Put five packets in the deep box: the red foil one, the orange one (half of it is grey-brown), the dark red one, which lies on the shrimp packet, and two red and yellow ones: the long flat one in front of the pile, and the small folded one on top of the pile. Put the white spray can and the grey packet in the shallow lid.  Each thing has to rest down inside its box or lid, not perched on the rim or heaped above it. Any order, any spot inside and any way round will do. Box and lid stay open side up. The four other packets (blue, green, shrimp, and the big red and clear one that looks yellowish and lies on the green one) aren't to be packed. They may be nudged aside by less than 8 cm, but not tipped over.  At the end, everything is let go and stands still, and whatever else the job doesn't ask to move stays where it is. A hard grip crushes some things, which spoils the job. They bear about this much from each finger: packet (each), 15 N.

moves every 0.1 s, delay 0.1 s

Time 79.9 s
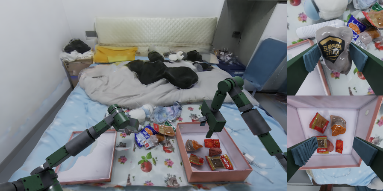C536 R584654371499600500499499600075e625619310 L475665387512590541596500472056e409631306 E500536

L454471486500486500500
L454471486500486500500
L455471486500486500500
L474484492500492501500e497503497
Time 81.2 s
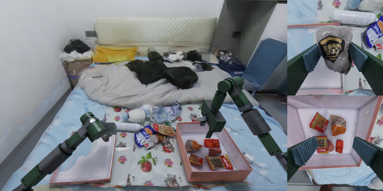C536 R584654371499600500499499600075e625619310 L444668373500590543600500500056e392642291 E500536

L471568453e464524438
L481543466e476513458
L492517485e490505483
L498503497
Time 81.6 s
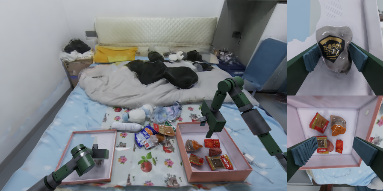C536 R583654371499600500499499600075e625619310 L434692357499591542600500501056e380651270 E500536

hold
hold
hold
L500500500500500500516
L500500500500500500516
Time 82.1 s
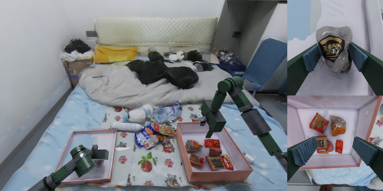C536 R584654371499600500499499600075e625619310 L434692356499591542600500501060e379652269 E500536

L500500500500500500506
hold
hold
hold
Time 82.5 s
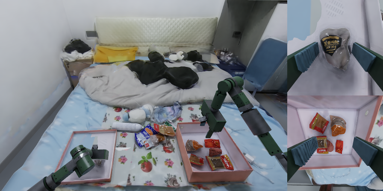C536 R584654371499600500499499600075e625619310 L434692356499591542600500501071e378651271 E500536

L501487502499508502500
L502475503498515503500
L504472511498517503500
L506475516498518504500
L508478521499518504500
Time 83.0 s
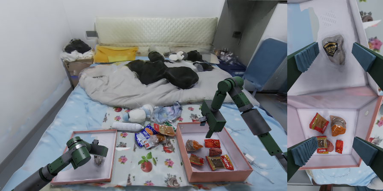C536 R584654371499600500499499600075e625619310 L436682359505592539598504480071e376646278 E500536

L510481523499517504500
L511482524499517504500
L512482524500518504500
L512482524500518504500
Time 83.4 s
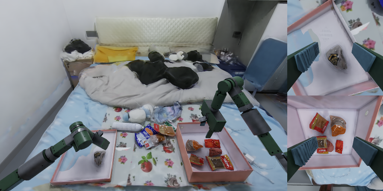C536 R584654371499600500499499600075e625619310 L439675368508593536589510455071e375638291 E500536

L512482524500518504500
L513482524500517504500
L513482524501517504500
L513482524501518503500
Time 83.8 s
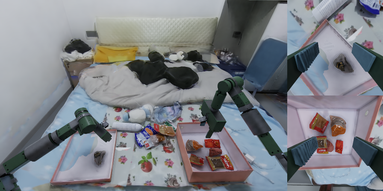C536 R584654371499600500499499600075e625619310 L444668378512594533573515433071e376628303 E500536

L512482523501518503500
L512482523502517504500
L513482524502517504500
L513482524502518503500e515481518
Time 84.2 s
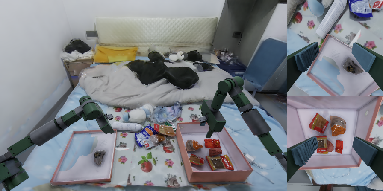C536 R584654371499600500499499600075e625619310 L449661388515594531551520416071e379619312 E500536

L513482524502518503500e516482516
L508490513501509502500
L503496504
hold
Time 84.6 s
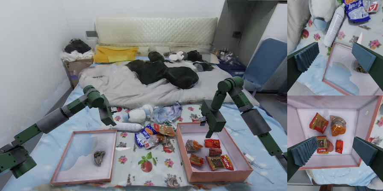C536 R584654371499600500499499600075e625619310 L453655396517594531534524409071e384613318 E500536

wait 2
L502503501500502500500e502501500
L508512507500505500500e508501501
L516523515501509501500e515500503
L521531519501513501500e522500504
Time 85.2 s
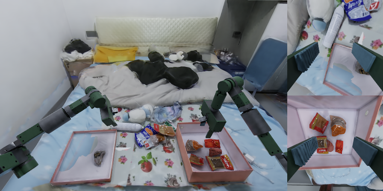C536 R584654371499600500499499600075e625619310 L455659398518594530529524407071e386613318 E500536

L523536521502516501500e526500504
L523538521503516502500e527499504
L520538518503515503500e527498504
L516533515503513502500e524498503
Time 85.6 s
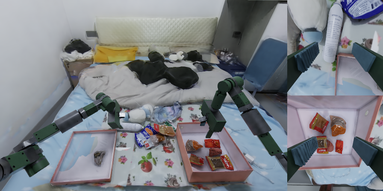C536 R584654371499600500499499600075e625619310 L465677407522593528503528404071e397613320 E500536

L511526511503510502500e518499501
L506516506502506502500e511499501
L503505502e504500500
hold
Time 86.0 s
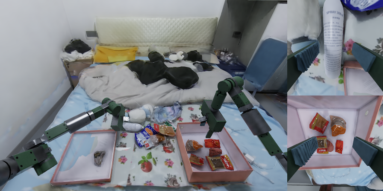C536 R584654371499600500499499600075e625619310 L468684410523593528493531405071e403612321 E500536

hold
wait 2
L500502502
L500503503
L501503503
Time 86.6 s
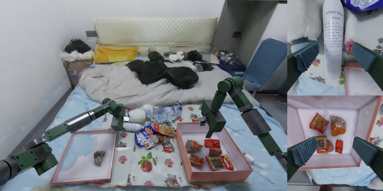C536 R584654371499600500499499600075e625619310 L468685410522593528493531405071e404612321 E500536

L501503503
L501503504e507504497
L501503504e507505497
L501503502500500499500
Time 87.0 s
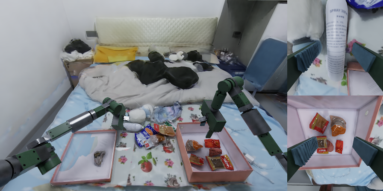C536 R584654371499600500499499600075e625619310 L468685413523593529493532405071e407612321 E500536

L501504501
L500505501
L500505501
L500504501
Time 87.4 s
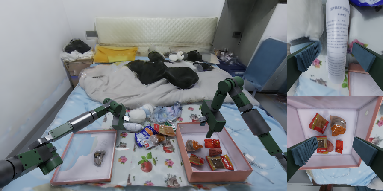C536 R584654371499600500499499600075e625619310 L468687413523593529493532405071e408612321 E500536

L501504501
L501505501
L501505501
L500504501
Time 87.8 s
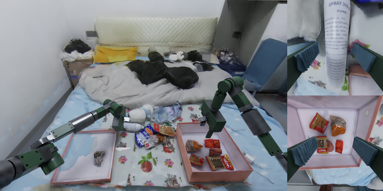C536 R584654371499600500499499600075e625619310 L468689413523593529493531405071e409612321 E500536

L500504501
L501504501
L501504501
L501505501
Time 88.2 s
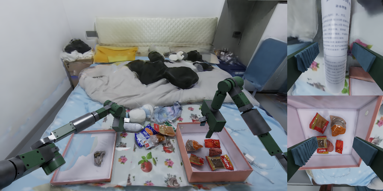C536 R584654371499600500499499600075e625619310 L468691414523593529493531405071e410612321 E500536

L500505502
L500504501
L501504501
L501504501
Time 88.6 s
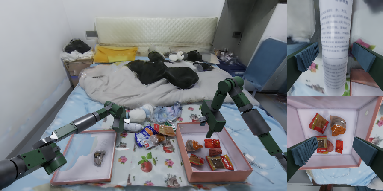C536 R584654371499600500499499600075e625619310 L468693414523593529493531405071e412612321 E500536

L501504501
L500503501
hold
hold
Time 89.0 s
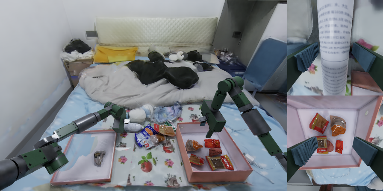C536 R584654371499600500499499600075e625619310 L468695414523593529493531405071e413611321 E500536

hold
hold
L501501500500500500492
L501501500500500500492
L500500500500500500484
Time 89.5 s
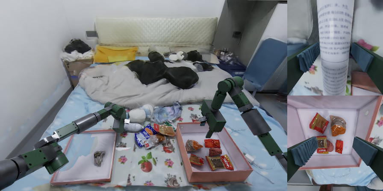C536 R584654371499600500499499600075e625619310 L469695414523593529493531405065e413611321 E500536

L500500500500500500484
L500500500500500500484
L500500500500500500484
L500501500500500500484
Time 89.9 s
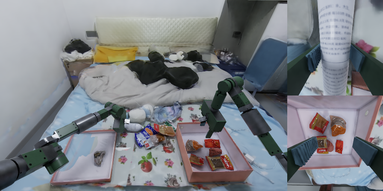C536 R584654371499600500499499600075e625619310 L469695415523593529493531405050e413611321 E500536

L500500500500500500492
L500500500500500500492
L500476502500500500492
L501452505
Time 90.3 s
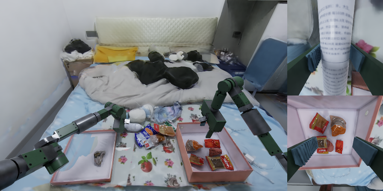C536 R584654371499600500499499600075e625619310 L469693414523593528493531405050e412611321 E500536

L487450503
L474457497
L460466489
L455469484
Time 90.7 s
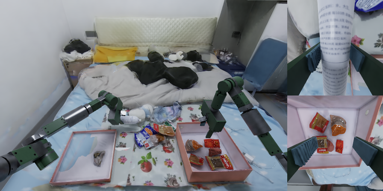C536 R584654371499600500499499600075e625619310 L462674414523593529492531405050e401609322 E500536

L453471482500499500490
L454471482500498500490
L454471482500497500490
L455470482500497500490
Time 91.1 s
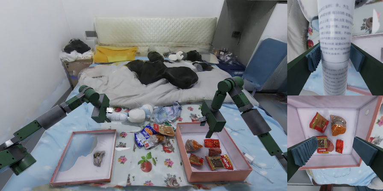C536 R584654371499600500499499600075e625619310 L443661406523593529494531405050e380611318 E500536

L455470481500497500490
L455470481
L473484489
L491496498
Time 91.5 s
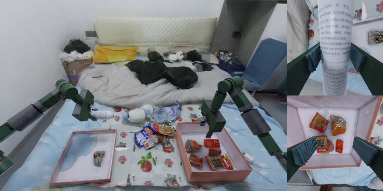C536 R583654371499600500499499600075e625619310 L426649398522593529497531405050e365609313 E500536

hold
hold
hold
hold
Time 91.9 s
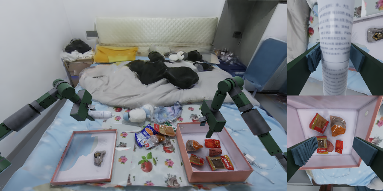C536 R584654371499600500499499600075e625619310 L425649398522593529497530405050e363610312 E500536

L498513498500499500490e498508494
L490547492500498500490e493525480
L481582481500497500490e486541463
L475599470e483546452
L476591465499498501490e485539452
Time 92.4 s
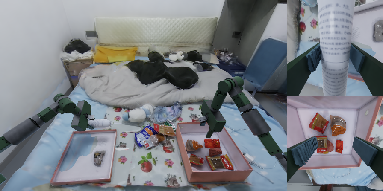C536 R584654371499600500499500600075e625619310 L420671394522593531500532405050e360619303 E500536

L484561472e490525466
L493525487e495510485
L498505498
hold
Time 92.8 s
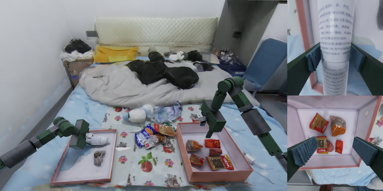C536 R584654371499600500499499600075e625619310 L415692384520593530501530405050e357629291 E500536

hold
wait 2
L500500500500500500516
L500500500500500500516
L500500500500500500507
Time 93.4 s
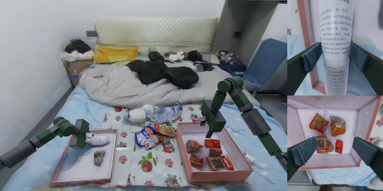C536 R584654371499600500499500600075e625619310 L415692385520593530501531405066e357628291 E500536

hold
hold
hold
L500482499
L499464499
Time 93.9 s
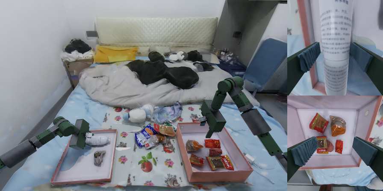C536 R584654371499600500499500600075e625619310 L415691384521593530501531405066e356628291 E500536

L494457497
L490458493
L483462489
L479465486
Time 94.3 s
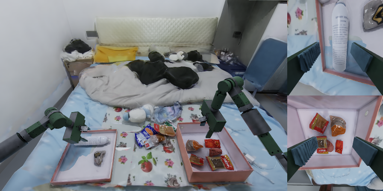C536 R584654371499600500499500600075e625619310 L412673382521593531501531405066e351623293 E500536

L486481491
L496495498
hold
hold
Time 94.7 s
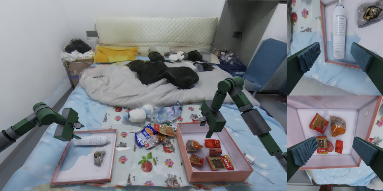C536 R584654371499600500499500600075e625619310 L407666380520593531501532405066e346619291 E500536

hold
hold
hold
hold
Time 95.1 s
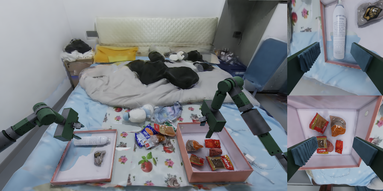C536 R584654371499600500499500600075e625619310 L407666380520593531501532405066e346619291 E500536

hold
hold
hold
hold
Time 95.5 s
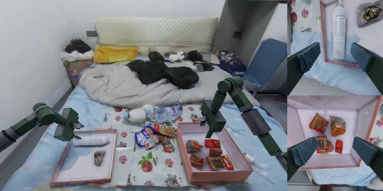C536 R584654371499600500499500600075e625619310 L407666380520593531501532405066e346619291 E500536

hold
hold
hold
hold
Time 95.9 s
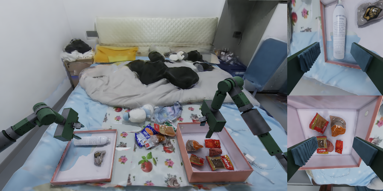C536 R584654371499600500499500600075e625619310 L407666380520593531501532405066e346619291 E500536

done
